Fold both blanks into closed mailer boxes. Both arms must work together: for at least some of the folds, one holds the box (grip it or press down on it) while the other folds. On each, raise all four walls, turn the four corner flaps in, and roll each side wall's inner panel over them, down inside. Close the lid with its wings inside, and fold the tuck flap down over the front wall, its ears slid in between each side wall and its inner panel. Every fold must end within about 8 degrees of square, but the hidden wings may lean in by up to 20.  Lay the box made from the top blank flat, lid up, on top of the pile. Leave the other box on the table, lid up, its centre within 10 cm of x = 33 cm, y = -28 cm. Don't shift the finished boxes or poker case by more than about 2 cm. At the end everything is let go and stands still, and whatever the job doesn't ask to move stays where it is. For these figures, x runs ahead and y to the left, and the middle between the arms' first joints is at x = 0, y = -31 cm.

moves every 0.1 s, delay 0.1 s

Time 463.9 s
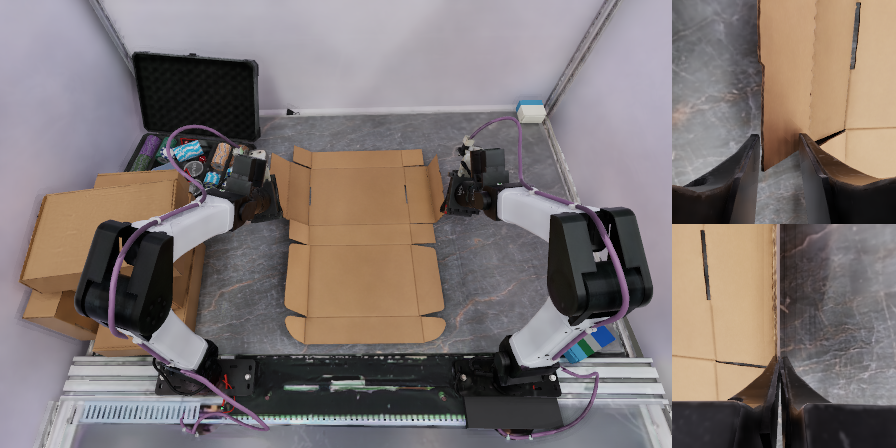C560 R558702375479578559597525501001 L455699373512579560598481505026

R501502498 L503493508503503499500
R501502498 L503493507503502499500
R501502498 L502494507503502499475
R501502498 L502494506502501499475
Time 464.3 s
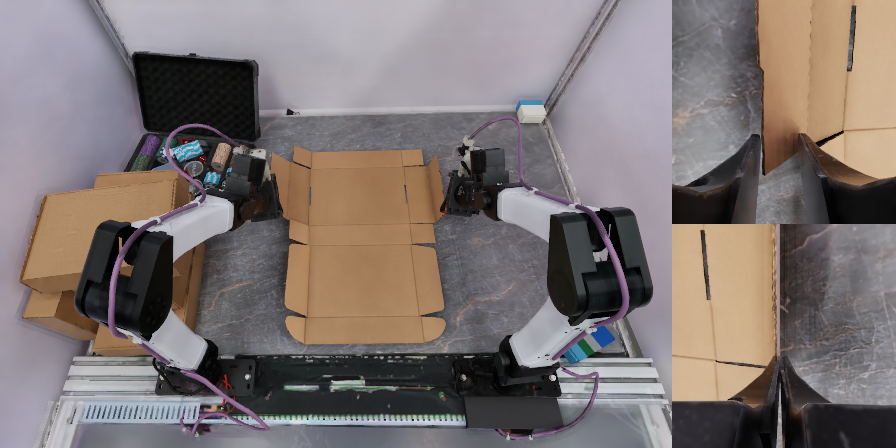C560 R558702375479578559597526501001 L456698374514578561598481503022

R501502498 L501496504501500499484
R502502498 L499497503
R502502498 L498497502
R502502498 L498498502
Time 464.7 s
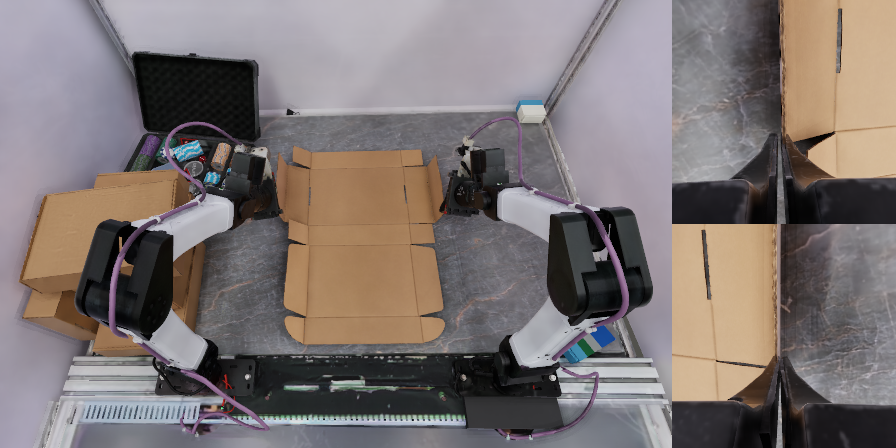C560 R558702375478578559596526501001 L457698374516577561598479500001

R502502498 L498498502
R502502498 L498499502
R501502498 L497499502
R501502498 L497499501
R501502498 L498499501
R501502498 L498499501
R501502498 L498500501
R501502498 L498500501
R501502498 L498500501
R501501499 L498500501
L498500501
L498500501
L498500501
hold
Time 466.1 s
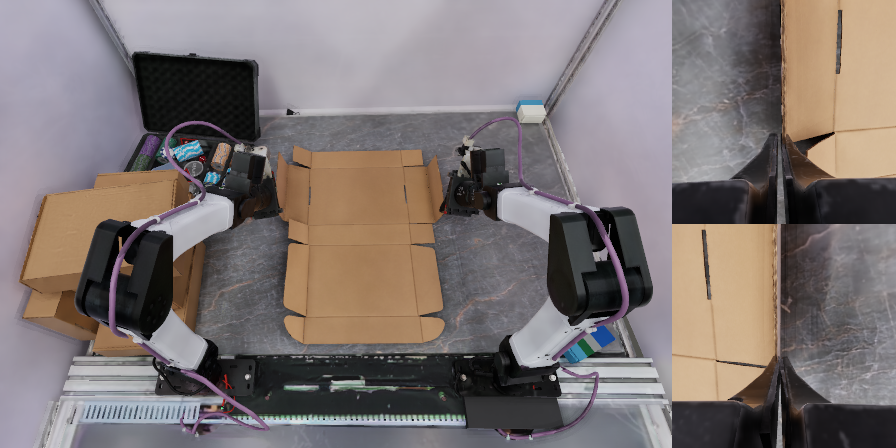C560 R558702375478578559596526501001 L457697375516577561598479501001

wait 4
R500495490497503499499 L496500496498500507500
R500489481493505499499 L492500491496499513500
R497473481493506499499 L491487489496501511500
R494458482494506499499 L492476488496504508500
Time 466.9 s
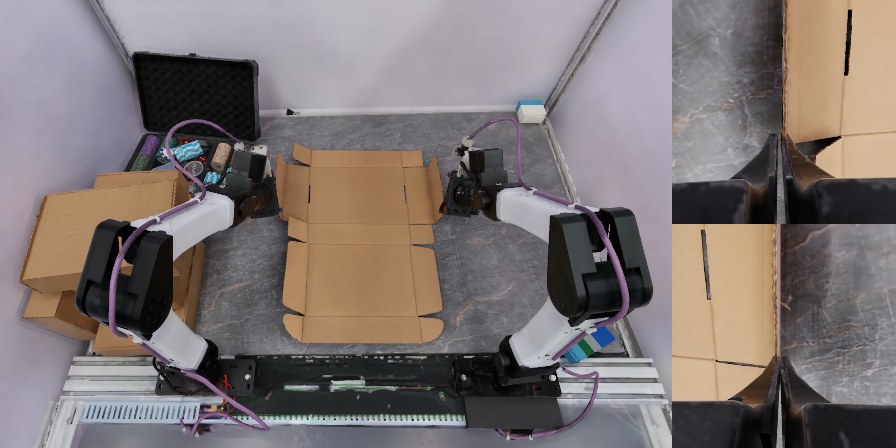C560 R557702373480580556597525498001 L456696375511579561599484503002

R489451480499505500499 L486472481497504504500
R484447480505505501499 L481467475500503502500
R487457471507505502499 L482471463501501501500
R492469463506504502499 L485481453
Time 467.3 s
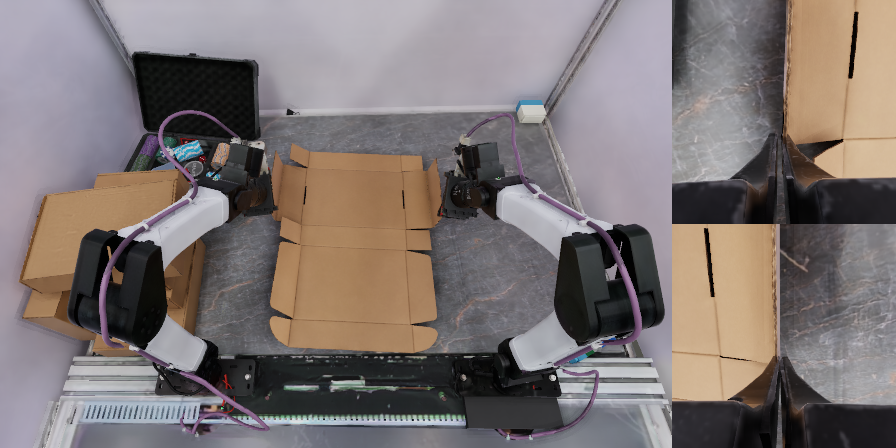C560 R554693367483582554597524495001 L453689372509579560599487502002

R497483455503504502499 L490497442496501502499
R500490467501503501499 L493507454494501503499
R503491469502503500499 L496505455493500503499
R504491471503503500499 L495501454494499504499
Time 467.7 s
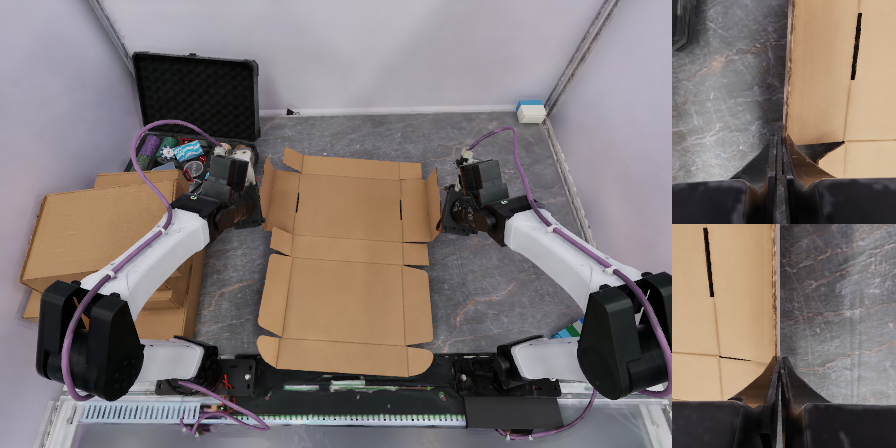C560 R551690355482581555597525495001 L450684360510579561599486502002

R504493463503503500499 L493500444493499504499
R503489473504502500499 L491501451494498504499
R503489476505502501499 L491497453494498505499
R503492476504502500499 L492495453493497506499
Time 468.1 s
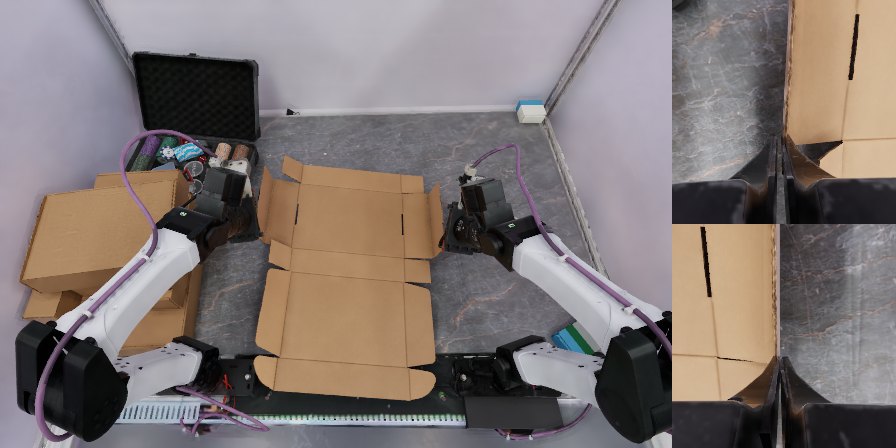C560 R551690345482581555597525495001 L450680350510579561599485502002

R503495474504502500499 L492495452492497506499
R502492479505501500499 L494484457493497506499
R502491486506501501499 L497474465495497506499
R502491491507501501499 L499468471495497506499
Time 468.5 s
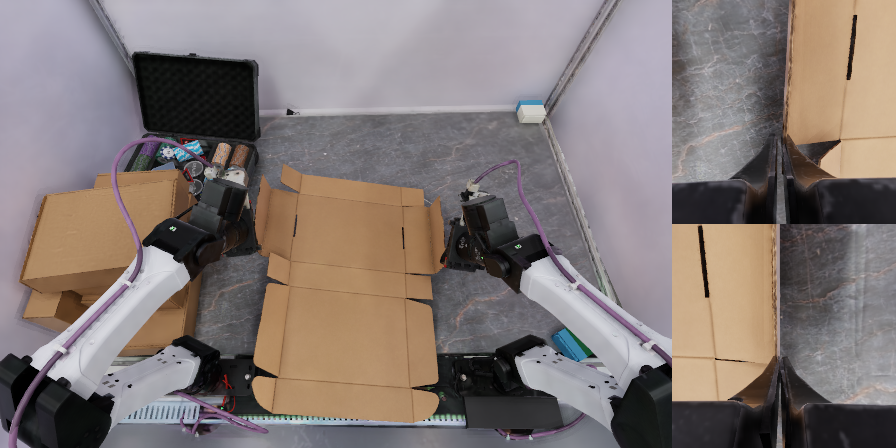C560 R551691336482582554597525495001 L451674341509580560599487503002

R501492496507501501499 L503467476496496505499
R499493499507500502499 L506468480496496505499
R498493502508499502499 L509469483497496505499
R498493504507500502499 L504482487496497505499
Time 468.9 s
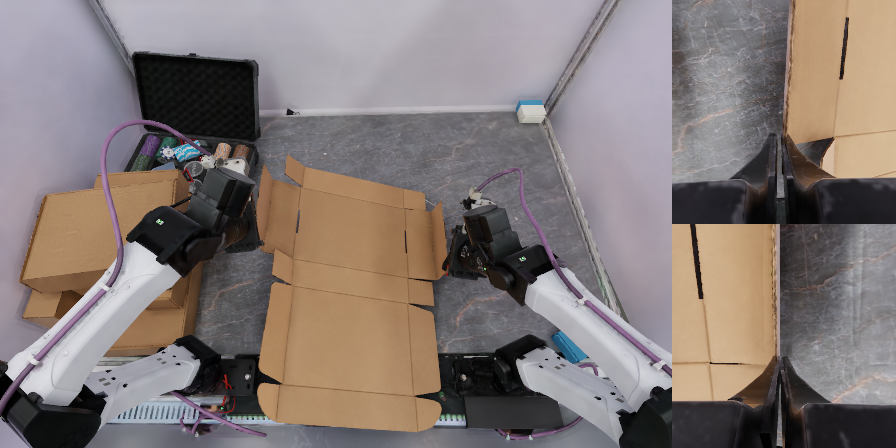C560 R551691332482581555597524495001 L455661337509579561599487503002

R497493507508499503499 L507483491497496505499
R495493510509499504499 L511481493498497505499
R495495511509499504499 L518474495499497505499
R495492512509499504499 L512483496499497504499
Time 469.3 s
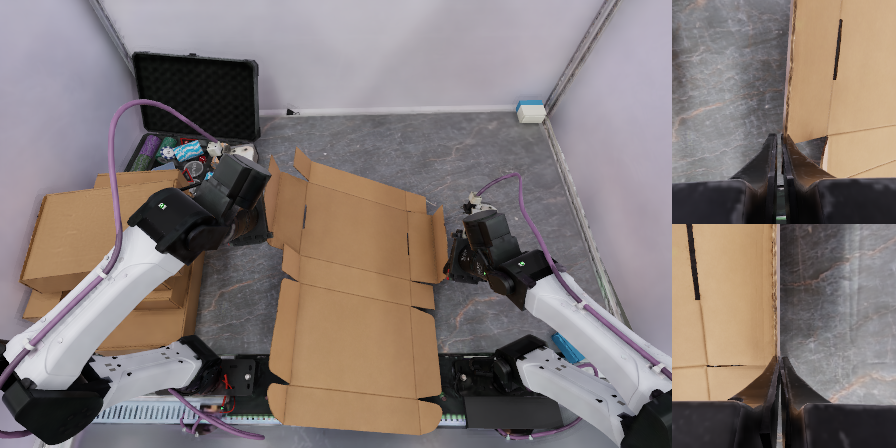C560 R552694331483582555597523495001 L461652336508579561599487503002

R494491513509498505499 L514485496499497503499
R494494513509498505499 L519485497499498503499
R494497514510497505499 L528480498500499502499
R494502513509497505499 L535482499501500502499
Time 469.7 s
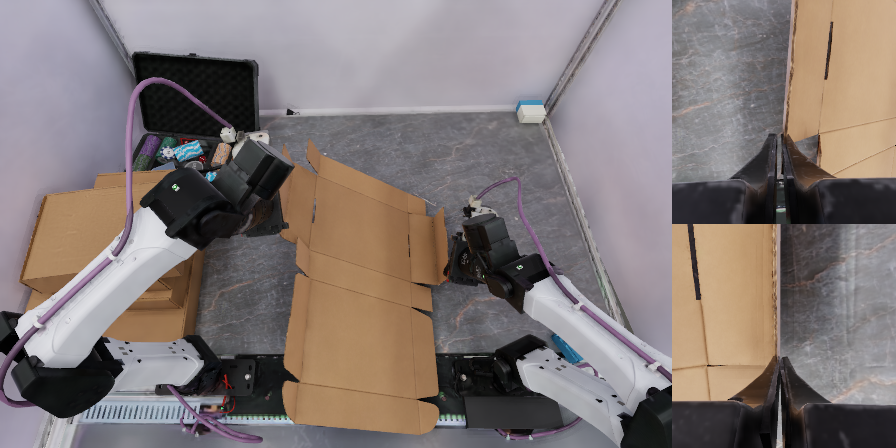C560 R553697331485581556597522494001 L470644337508578561599488503002

R494505513509497505499 L536486499501500501499
R492501513509496506499 L526491499
R492501511508496505499 L520495499501501501499
R492499511508496505499 L516498498501501501499
